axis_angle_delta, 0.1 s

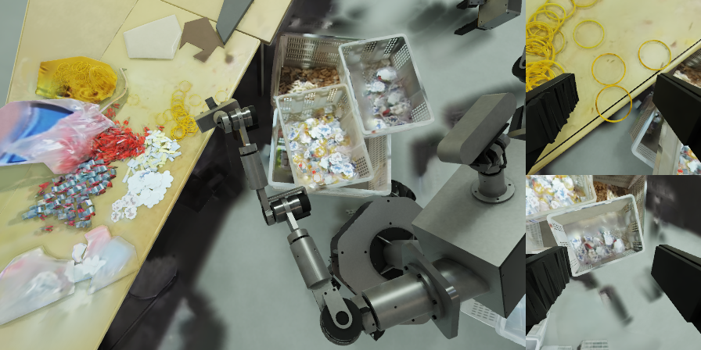R 290 -523 238, 28 -4 -96, 61 -76 21, 72. L 706 192 48, 54 -17 -82, -29 -96 1, 71. Camera 264 393 1024, 15 -16 -98, -72 -70 0

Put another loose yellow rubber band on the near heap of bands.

right rotation: 0.24 -0.96 -0.14 0.1
left position: 0.0 0.0 0.0; rotation: -0.21 -0.47 -0.86 0.1; gripper: 7.2
